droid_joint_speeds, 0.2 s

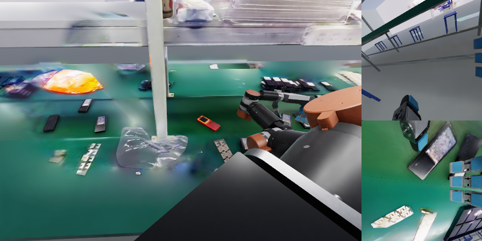R joints 137 -67 100 34 -71 -99 -108, 267 -925 40, -27 24 -93, 89 44 -15, 69, tips -99 -55 142, -118 -138 144, -91 -156 141, -65 -173 139. L joints -53 -76 -135 92 -81 -107 13, 298 482 -146, 88 30 -38, 29 -95 -8, 144, tips -104 36 147, -157 205 127, -127 221 127, -95 235 127. Torso joints 483. Base. Head -40 43. Camera 112 -39 662, 56 -47 -68, -64 -77 0

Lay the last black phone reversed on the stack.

[-0.04, -0.05, 0.02, -0.11, -0.01, 0.02, 0.16, 0.49, 0.000, 0.000, 0.000, 0.000, 0.000, 0.000, 0.000, 0.000, 0.000, 0.000, 0.000, 0.000, 0.00, 0.00, 0.00, 0.00, 0.00, 0.00, 0.00, 0.00, 0.000, 0.000, 0.000, 0.000, 0.000, 0.000, 0.000, 0.000, 0.000, 0.000, 0.000, 0.000, 0.000, 0.000, 0.000, 0.00, 0.00, 0.00]
